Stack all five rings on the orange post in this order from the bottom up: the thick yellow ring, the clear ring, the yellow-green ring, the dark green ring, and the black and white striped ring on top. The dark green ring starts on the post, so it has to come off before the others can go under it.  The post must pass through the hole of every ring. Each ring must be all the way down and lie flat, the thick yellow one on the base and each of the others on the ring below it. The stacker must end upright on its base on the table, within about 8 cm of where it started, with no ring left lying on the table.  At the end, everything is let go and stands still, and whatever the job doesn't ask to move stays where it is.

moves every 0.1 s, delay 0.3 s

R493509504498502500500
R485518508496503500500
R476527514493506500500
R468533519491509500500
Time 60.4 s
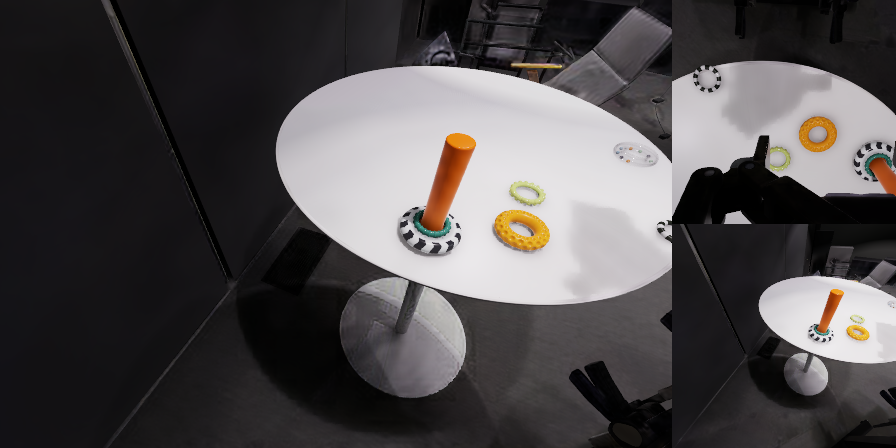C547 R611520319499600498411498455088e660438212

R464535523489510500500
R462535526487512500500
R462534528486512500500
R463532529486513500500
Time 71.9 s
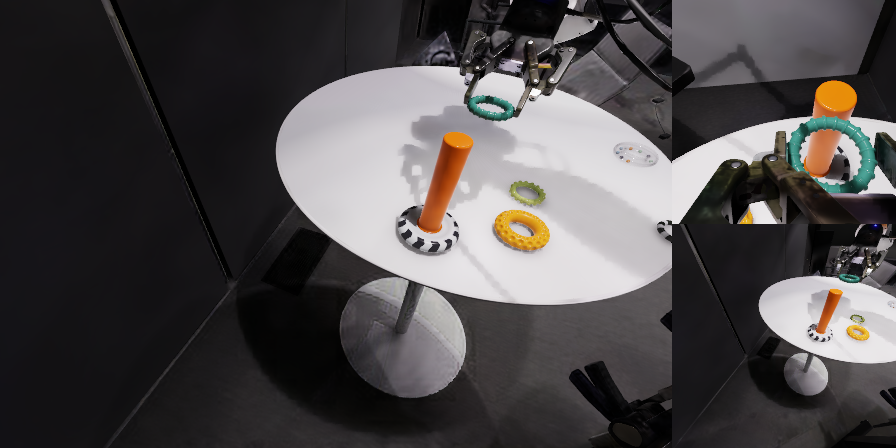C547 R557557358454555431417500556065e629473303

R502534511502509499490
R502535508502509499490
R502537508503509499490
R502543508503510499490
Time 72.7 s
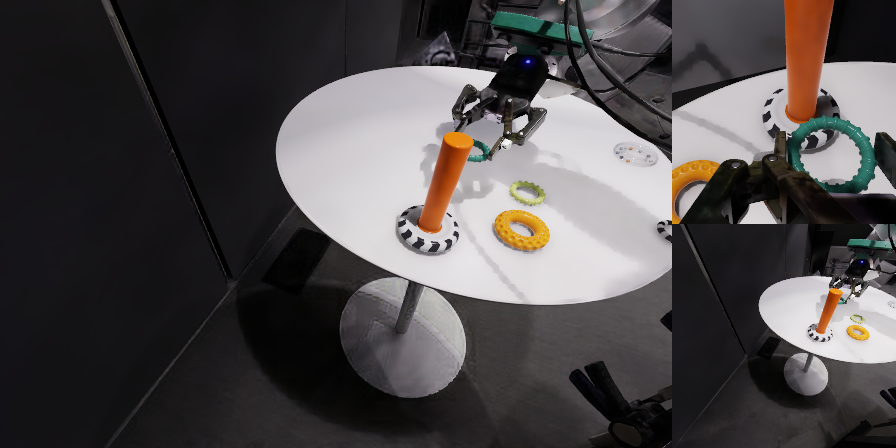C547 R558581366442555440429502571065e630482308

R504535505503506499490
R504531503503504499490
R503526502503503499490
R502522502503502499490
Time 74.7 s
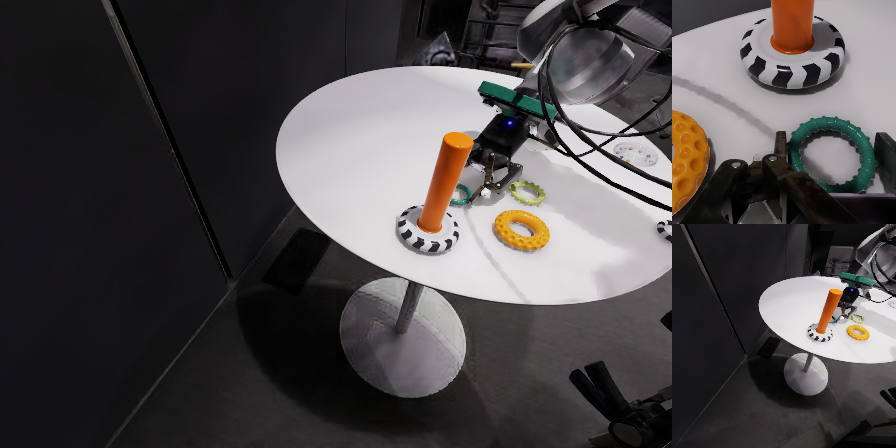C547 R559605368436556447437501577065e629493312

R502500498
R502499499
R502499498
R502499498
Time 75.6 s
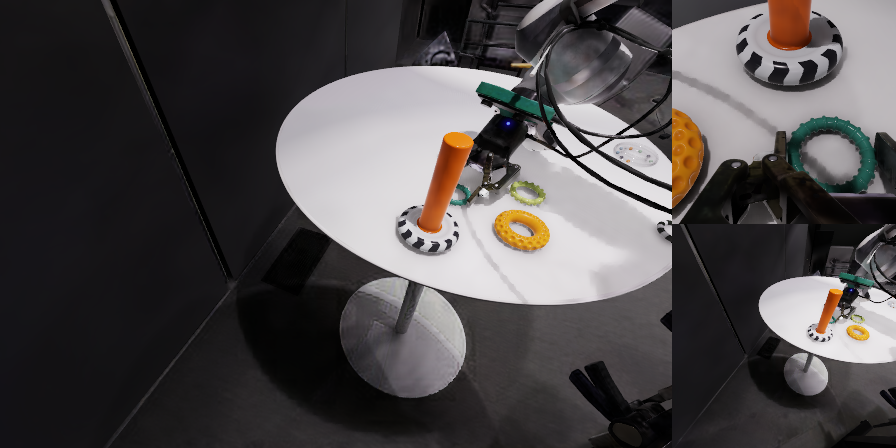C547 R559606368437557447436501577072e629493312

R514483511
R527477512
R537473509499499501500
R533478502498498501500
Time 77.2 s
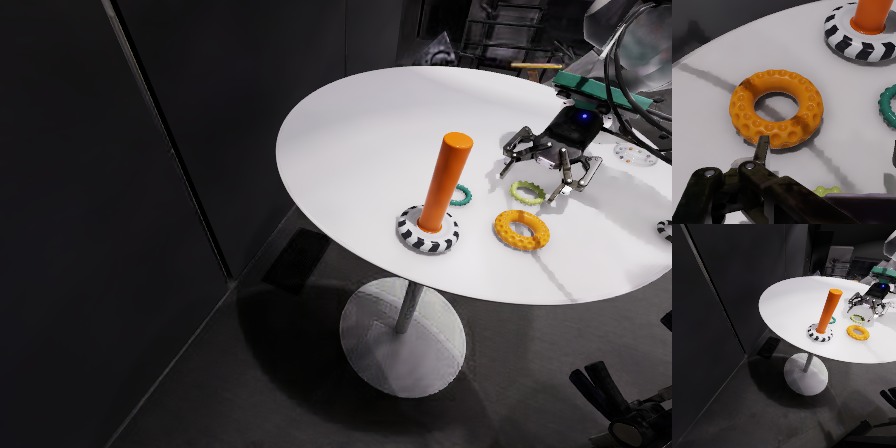C547 R587598359439557445433499574088e638478308

R509502488500497499500
R509502490501497498500
R509502491501497498500
R508502491501497498500
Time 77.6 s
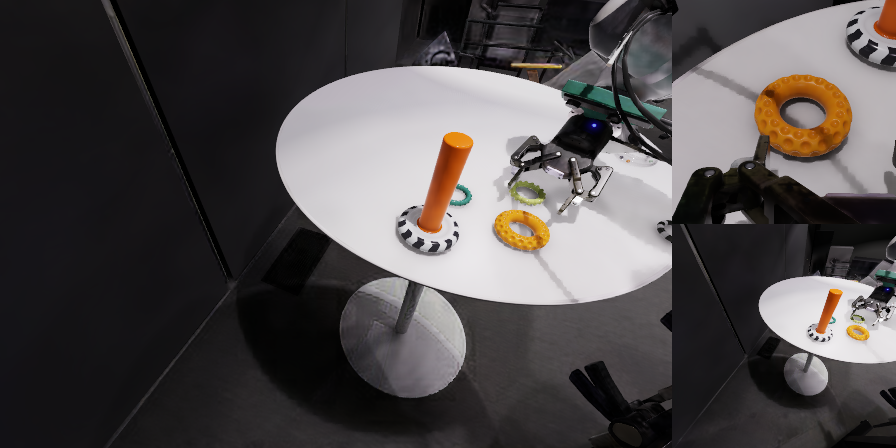C547 R589600354439555443432500573088e638477307

R507501493500497499500
R506501496500497499500
R505500498500497499500
R504500500501497499500
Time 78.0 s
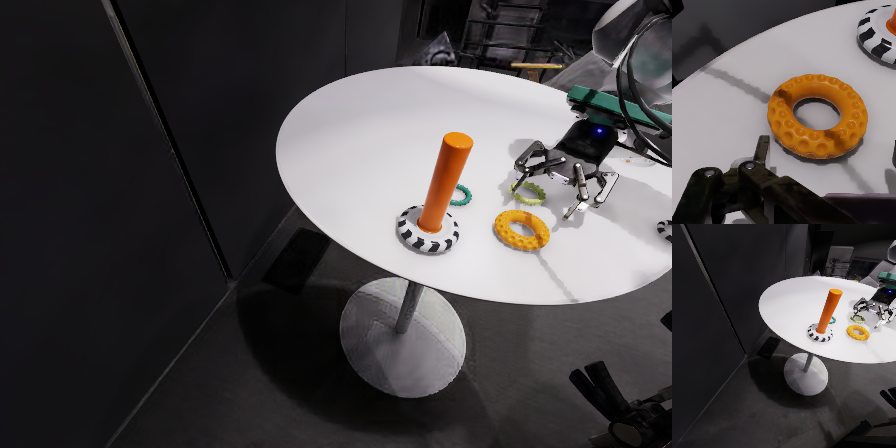C547 R590600352439556443432500573088e638476307

R504499501501497499500
R504499501
R503499501
R501499502
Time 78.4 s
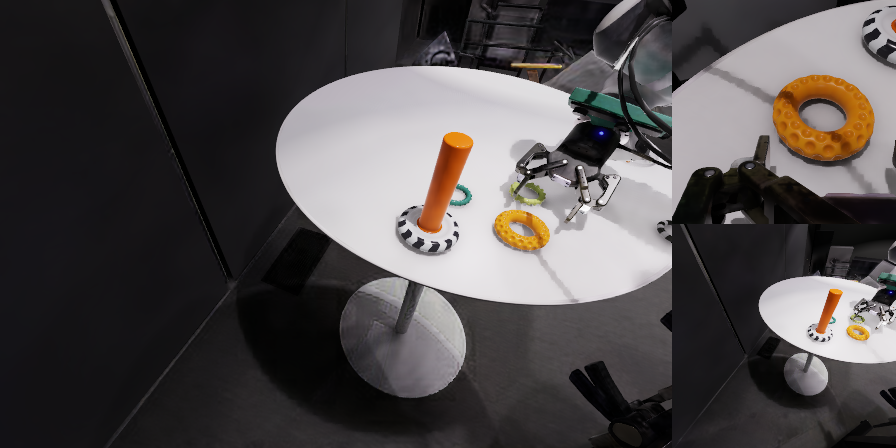C547 R591601351440556443431500573088e639475307

R499499502
R498500502
R498501502
R498501502
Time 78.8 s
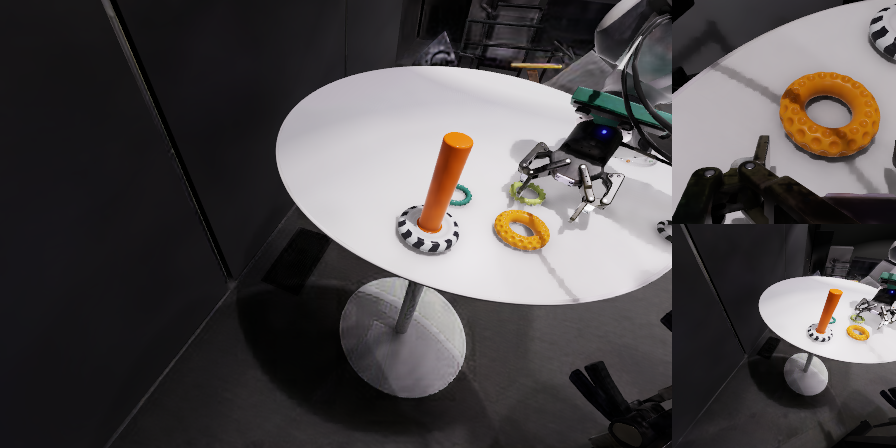C547 R592600351441557442430500571088e639475306

R499501501
hold
hold
hold
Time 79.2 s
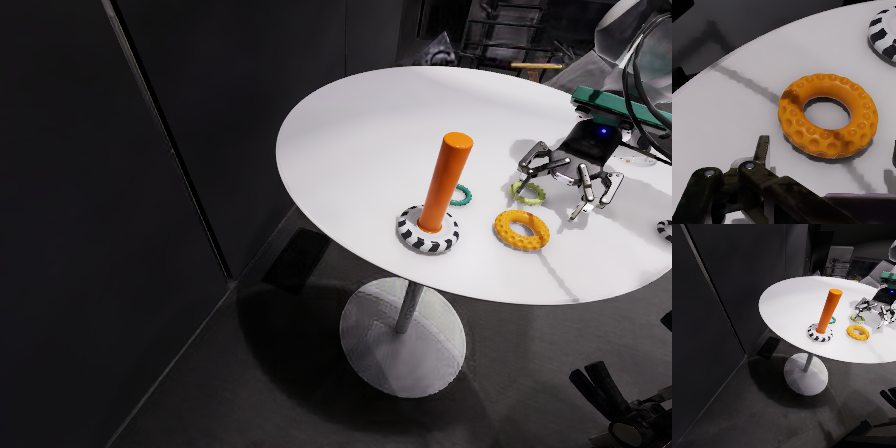C547 R591600351441557442430499571088e639475306

hold
hold
hold
hold
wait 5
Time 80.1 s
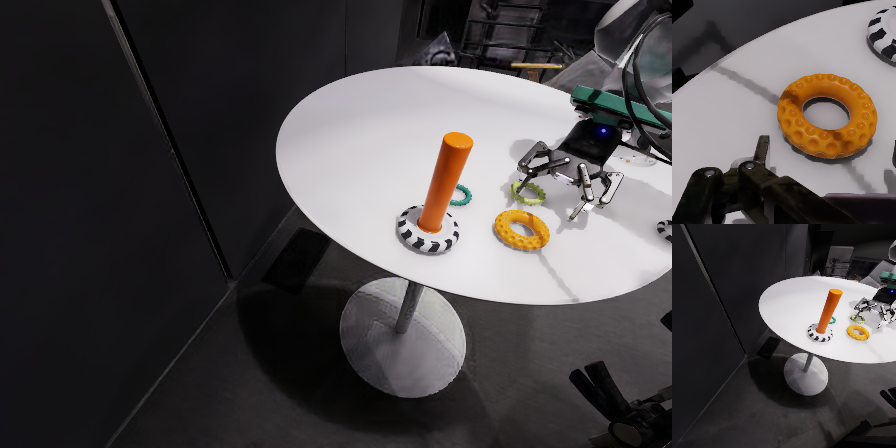C547 R591600351441557442430500571088e639475307

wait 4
R496505498
R492511496
R492511496
R490511494
R489510493
R489508493
R489507493
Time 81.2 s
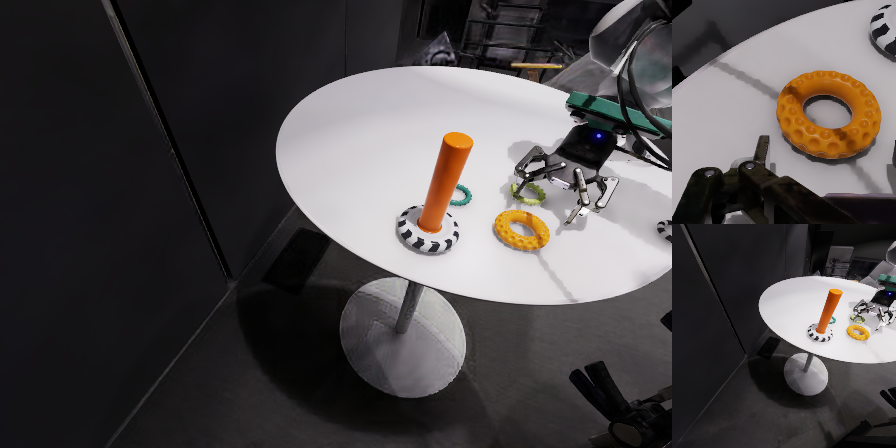C547 R590603350442556442430501571088e639476307

R491504494
R491503494
R491502493
R490502491
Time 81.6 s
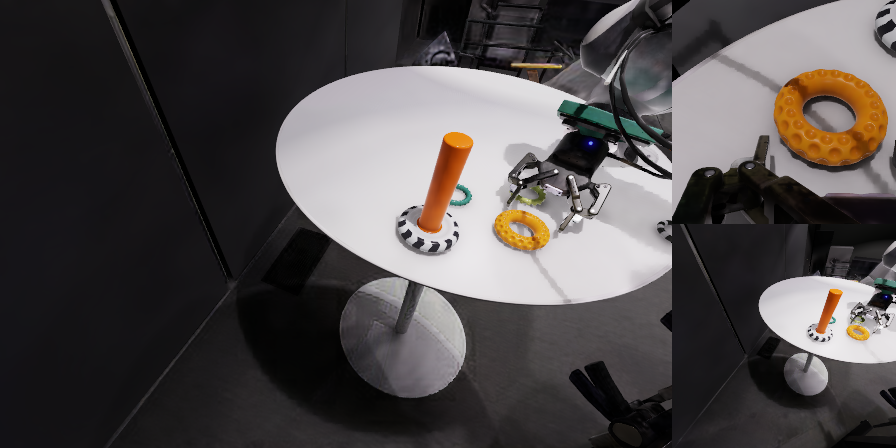C547 R588605349442557441429501570088e638477308

R490502492
R492501493
R493499495
R495499496500503500500
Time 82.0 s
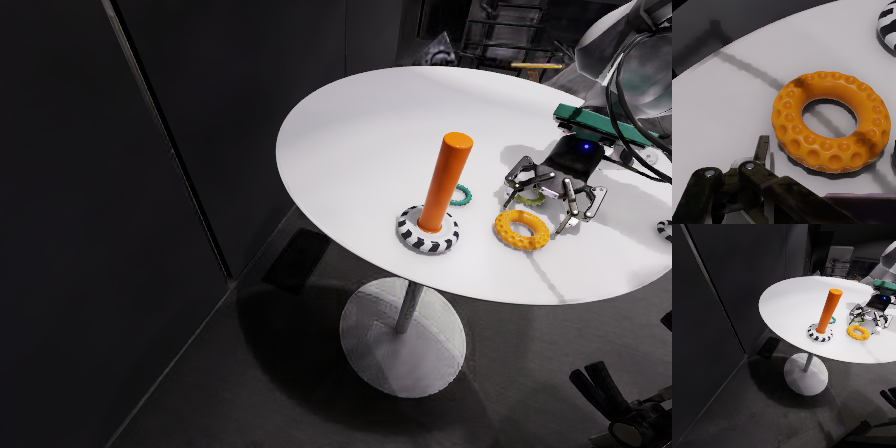C547 R586606347443557441428501570088e637478308

R495498497500503500500
R495498497500503501500
R496498497
R498497497
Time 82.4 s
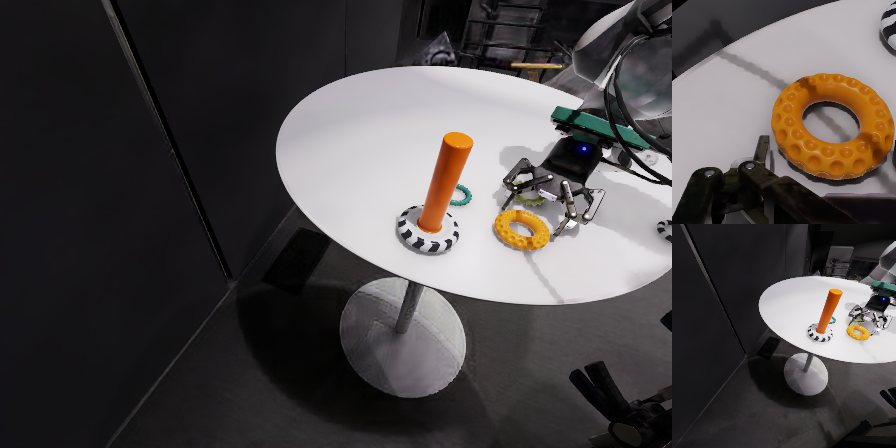C547 R586607347443557441429501570088e637478308

R500497498
R501496499
R502496500
R502497500
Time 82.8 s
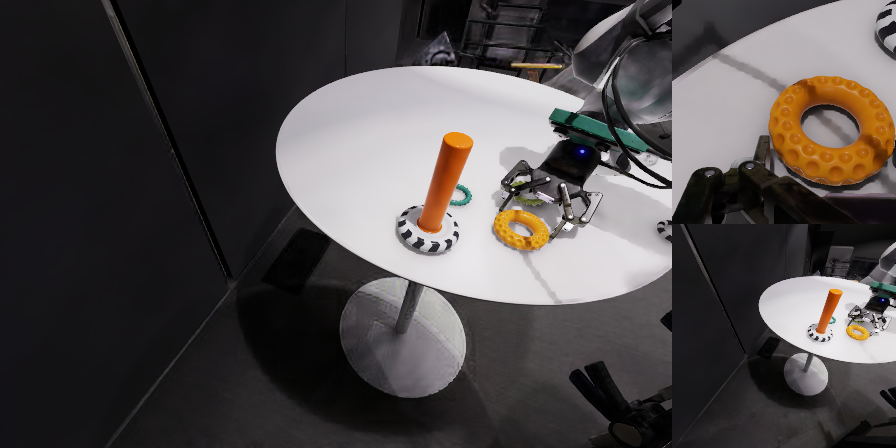C547 R584607346441556442430501572088e637477307

R502499500
hold
hold
hold
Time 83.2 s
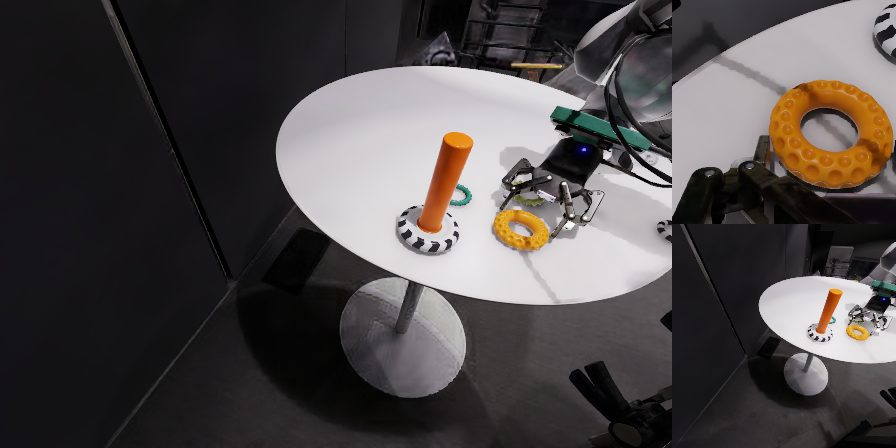C547 R585606346441556442430501572088e637477307

hold
R497501498
R495501496
R493501494
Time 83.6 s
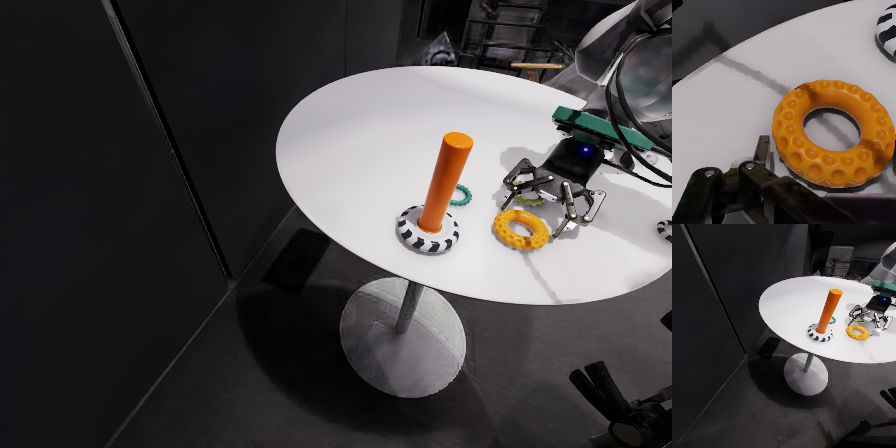C547 R585606346441557442430501571088e636476307

R491501492
R491500491
R491499491
R493498493
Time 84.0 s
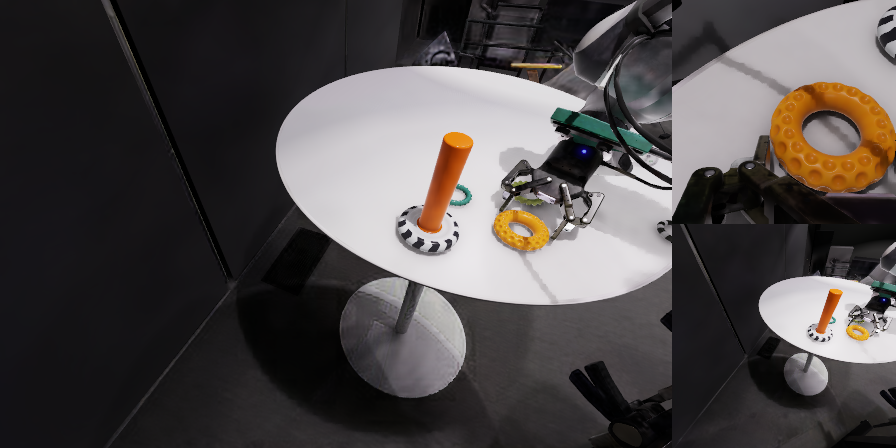C547 R583606345441556442430501571088e636476307

R493498493
R493498493
R493498494500500500483
R493498494500500500483
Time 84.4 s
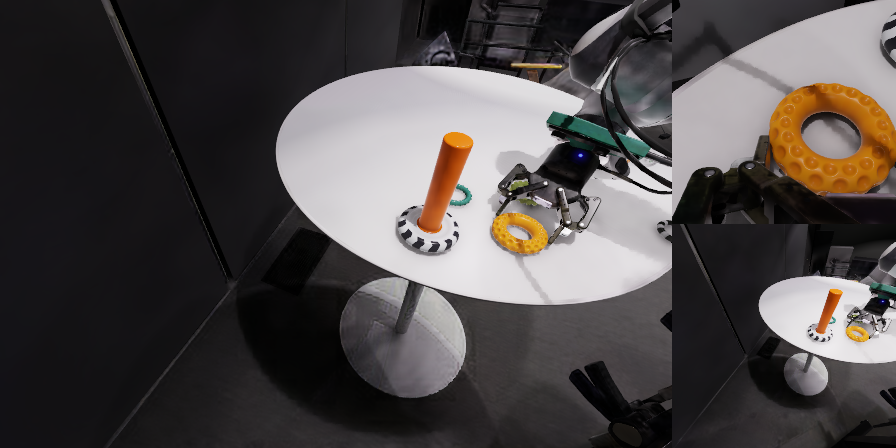C547 R582607343442557442430501571088e634475306

R493498495500500500460
R493499495500501500460
R494499497500501500460
R495499498500501500460
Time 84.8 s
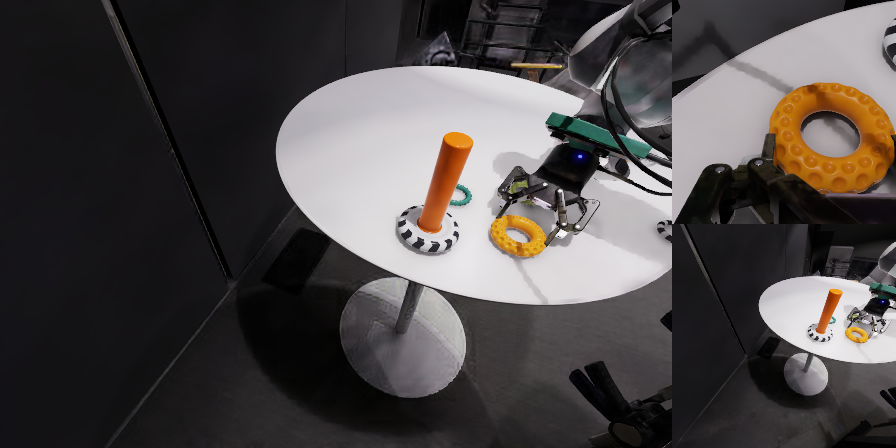C547 R581606341442557442430501571079e634475305

R496499498
R496499498
R496499498
R496499499
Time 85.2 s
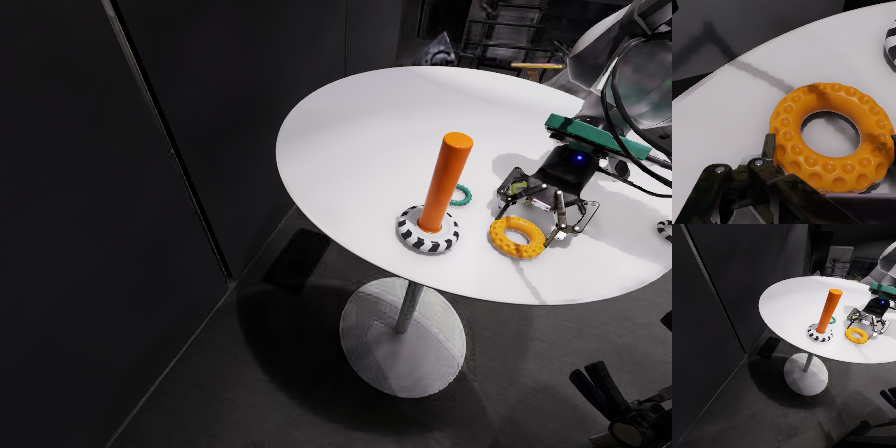C547 R580606341442557442430501572079e633474305

R497499500
hold
hold
R502499501
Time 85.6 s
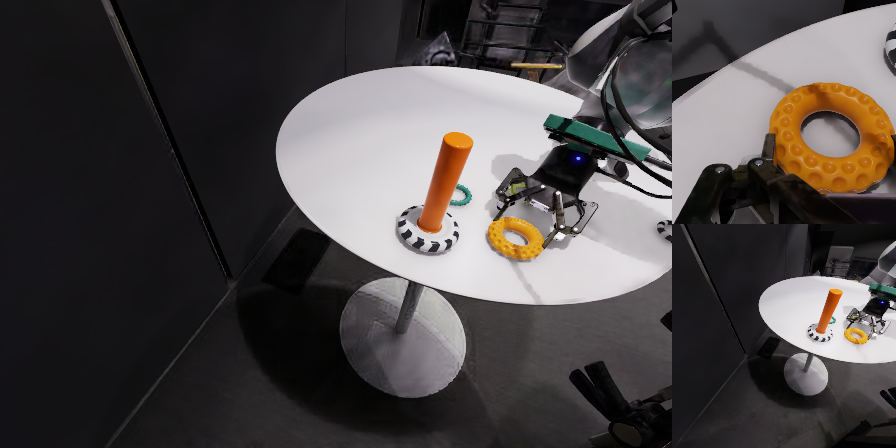C547 R579606340442557442430500571079e633474305

R502499501
hold
hold
hold
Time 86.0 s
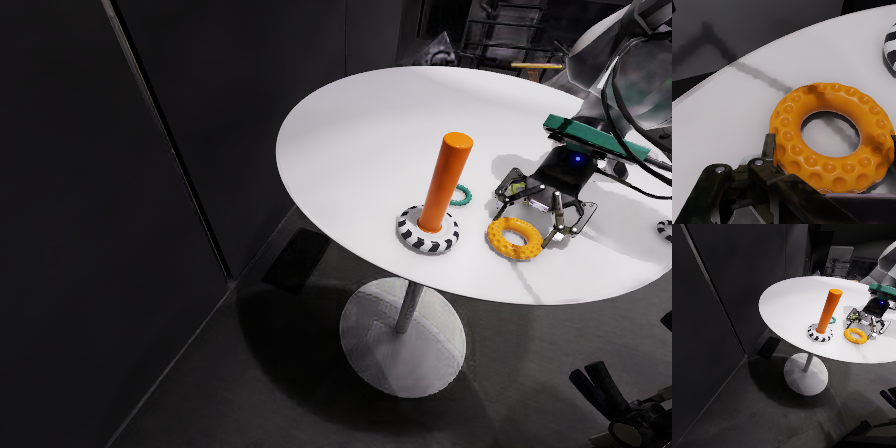C547 R579606341441557443430500572079e634474305

hold
hold
hold
hold
R500488500
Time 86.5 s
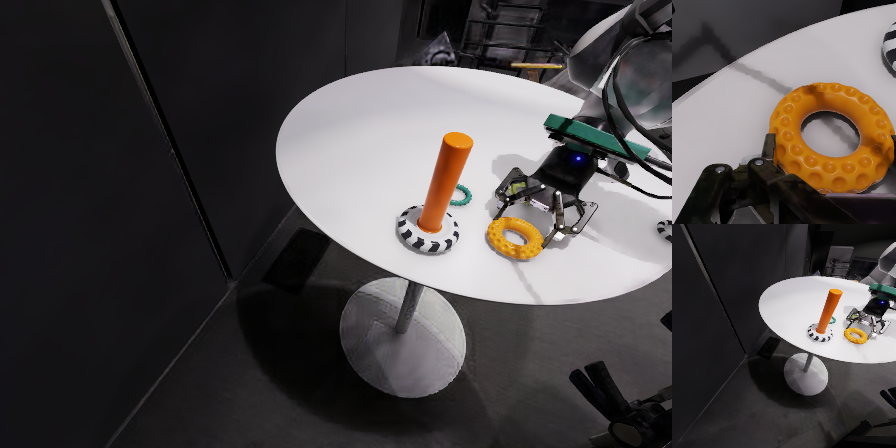C547 R579606341441557443431501572079e634474305

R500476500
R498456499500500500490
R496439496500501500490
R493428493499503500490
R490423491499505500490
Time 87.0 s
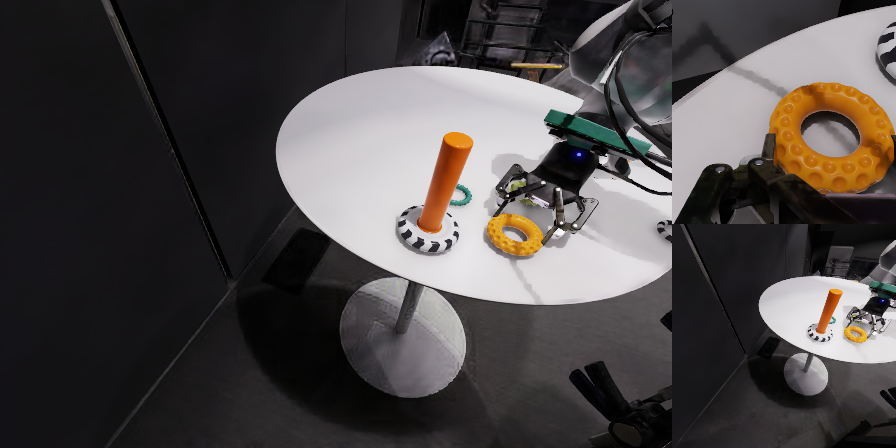C547 R578602342441558444431500573079e635470303

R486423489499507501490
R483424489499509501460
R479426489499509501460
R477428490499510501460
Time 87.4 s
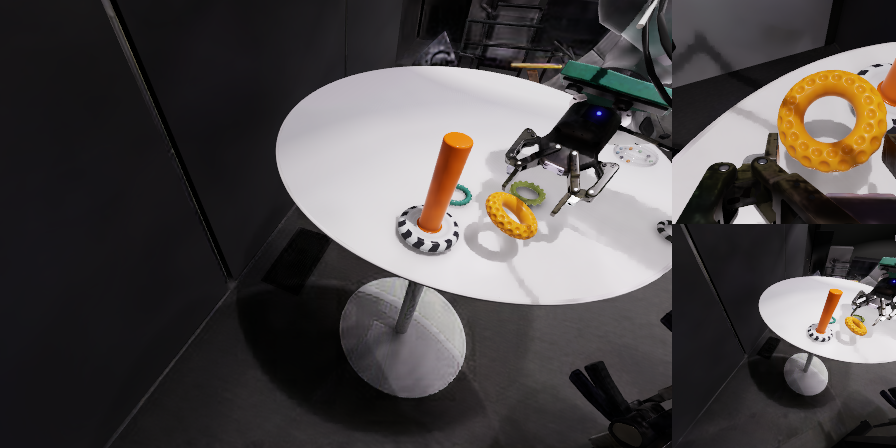C547 R575582343439558447434500575069e636459294

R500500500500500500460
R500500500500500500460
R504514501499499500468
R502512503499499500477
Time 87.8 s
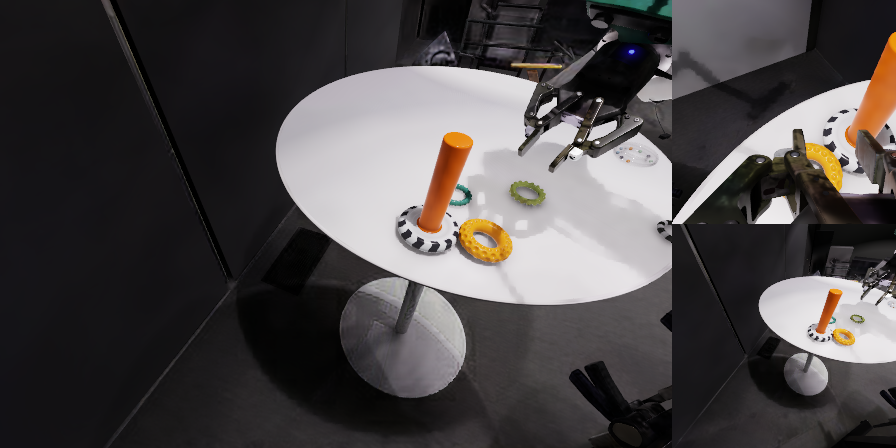C547 R570563342435559452441499580033e637450284

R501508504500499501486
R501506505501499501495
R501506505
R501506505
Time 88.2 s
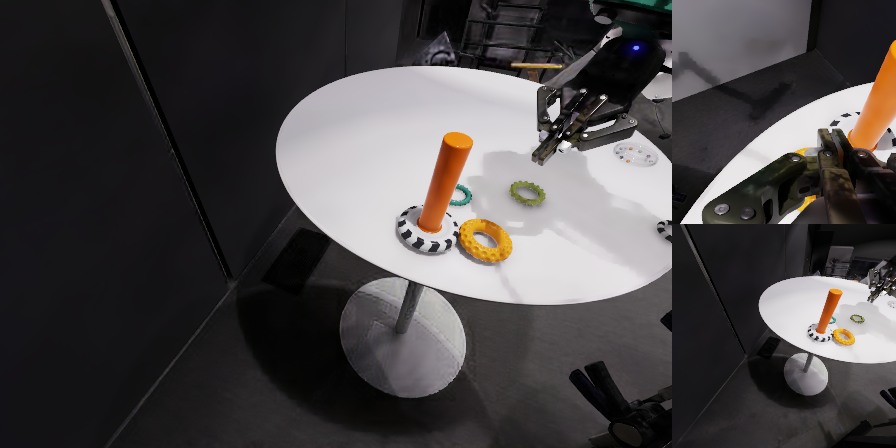C547 R570565341435559451441501580000e637449283

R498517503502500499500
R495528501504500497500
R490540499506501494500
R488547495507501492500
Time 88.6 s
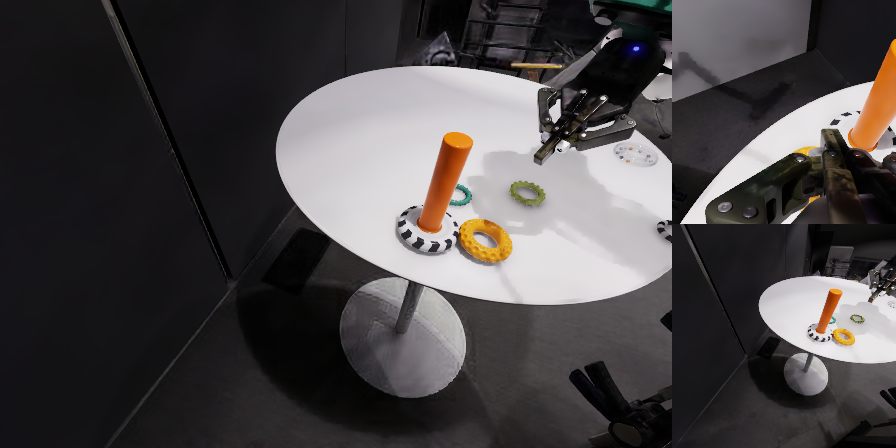C547 R571566341435559452441501581000e637450283

R487548492508501491500
R487548492509502490500
R488547493509503490500
R489545494509504490500
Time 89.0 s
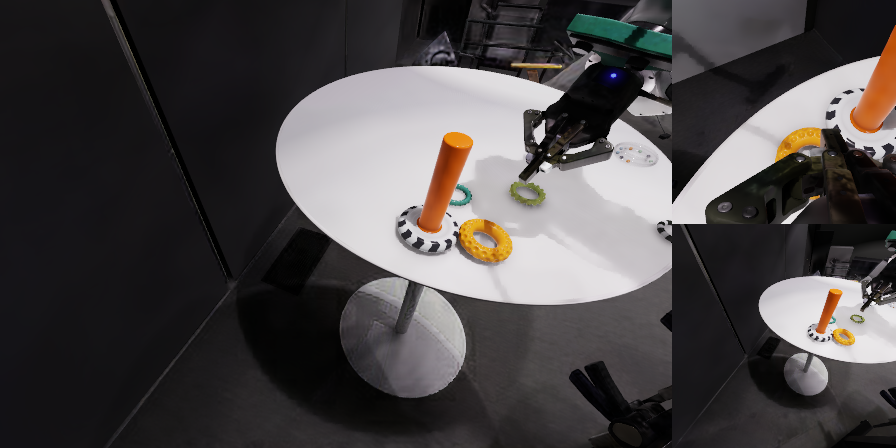C547 R569578341440567456442501581000e634452285

R492532495506503493500
R493527496504503494500
R495523498503503496500
R495522500503504496500
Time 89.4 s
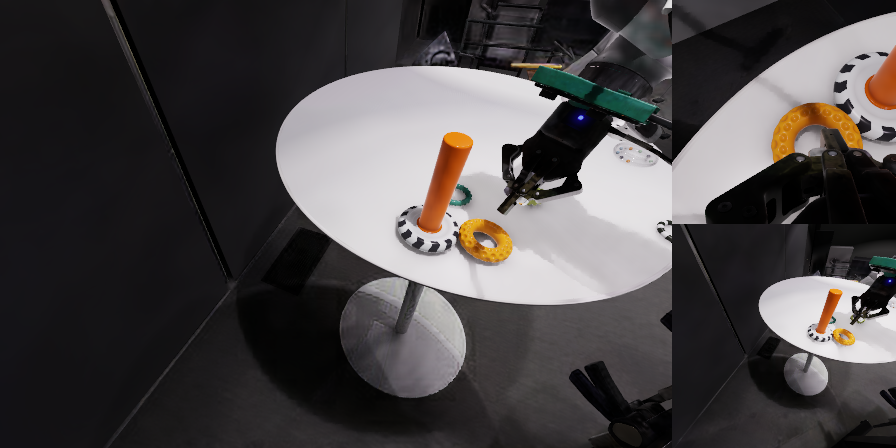C547 R567592339447577463443500582000e629454286

R495521499502503497500
R494518498502503497500
R493515498502503498500
R493512498
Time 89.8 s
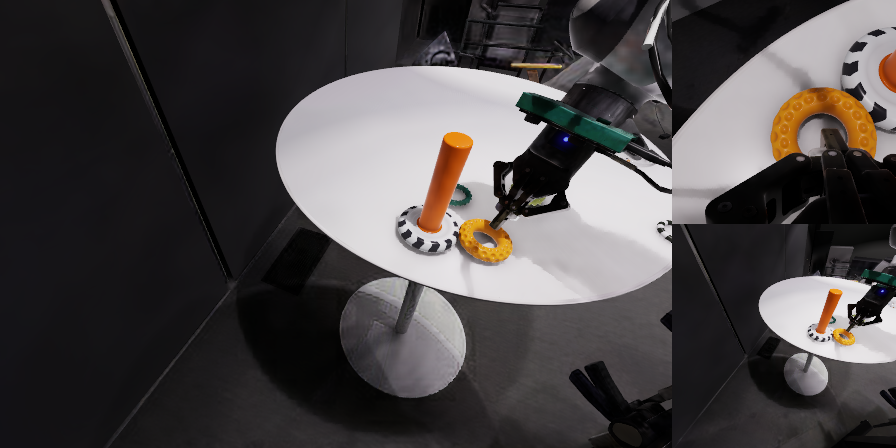C547 R567599339450580467444500583000e626456287

R494510498
R495510498
R495510499
R495508499
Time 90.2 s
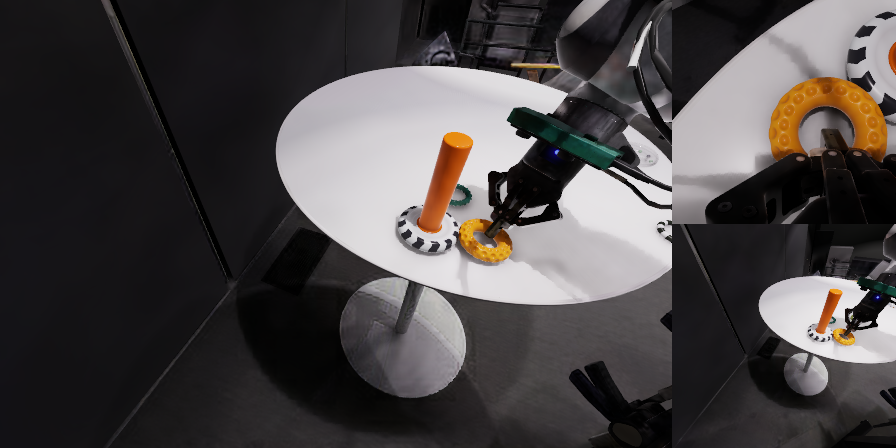C547 R566603339452582468445500584000e624458289

R495507500
R495505501
R495504501
R495503501
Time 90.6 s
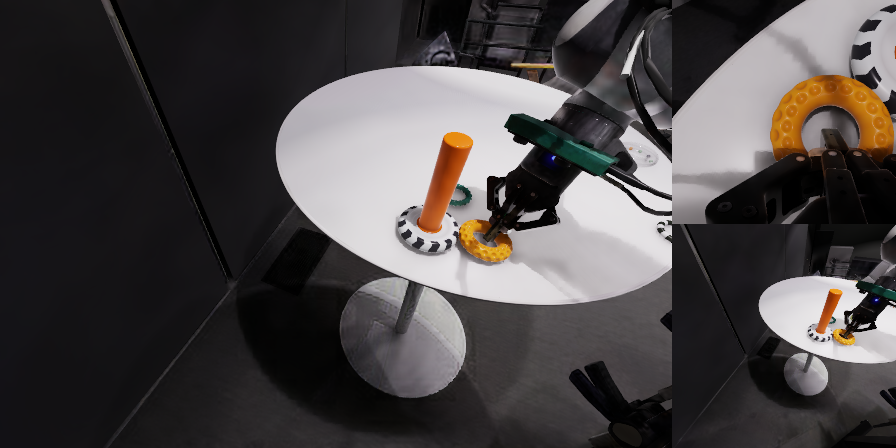C547 R566605338452582468446501584000e624459289

R495503501
R495503501
R496502501
R498501501
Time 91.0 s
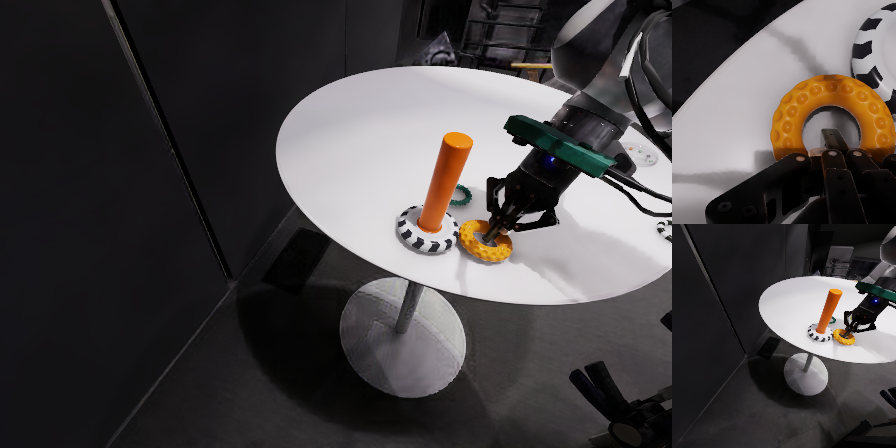C547 R566605338452582469446501584000e624459290

hold
hold
hold
hold
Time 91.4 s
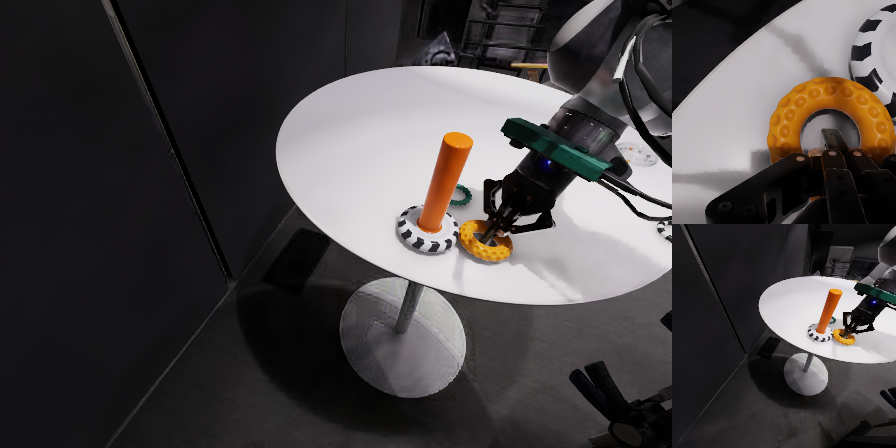C547 R565606338451582469446500584000e624459290

R503496501
R507494502
R514493503
R520492504
R527492504
R533492503
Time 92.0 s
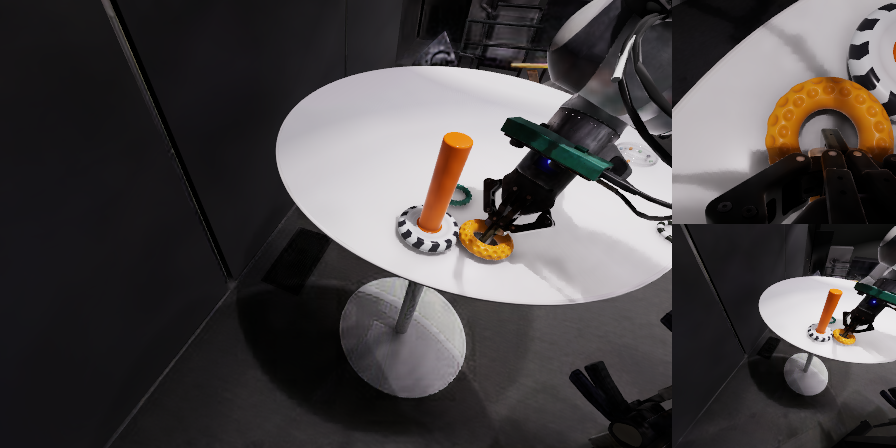C547 R565606339451582470447499585000e624459290

R537492500
R539492497498498500500
R536491494497497499500
R533490492497497499500
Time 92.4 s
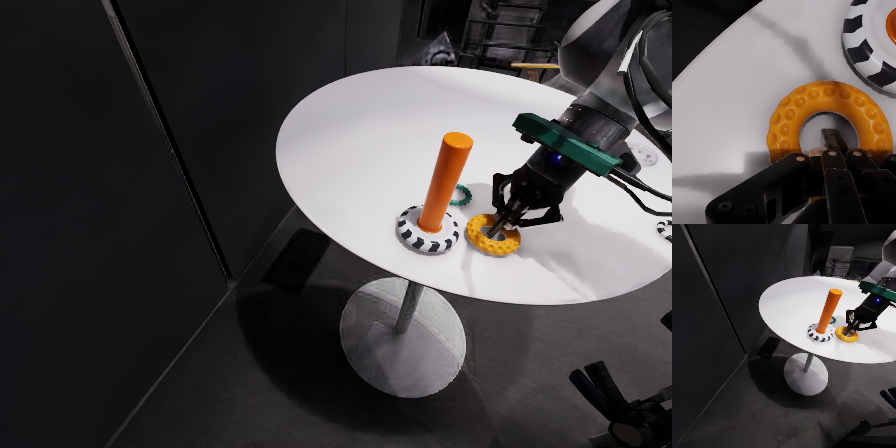C547 R572606343450582472448497585000e626459291

R525481490497497499500
R518472488497497499500
R514468489496497500500
R513466490495497502500
